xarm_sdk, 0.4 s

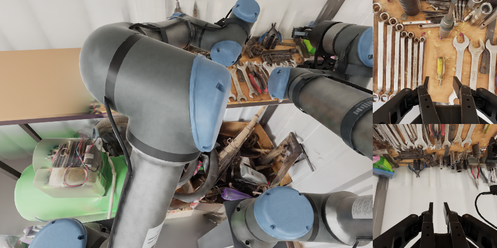R 509 -459 334, 87 -7 -49, 9 100 1, 21. L 582 -247 113, 25 2 -97, 9 -100 0, 47. Camera -60 34 757, 51 -15 -85, -16 -98 7
right.set_servo_cartesian([508.6, -459.3, 334.1, 178.5, 60.4, 173.8])
right.set_gripper_position(207)
left.set_servo_cartesian([581.9, -247.2, 113.4, -179.8, -14.7, 4.9])
left.set_gripper_position(453)

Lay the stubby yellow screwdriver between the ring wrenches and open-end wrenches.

finish()
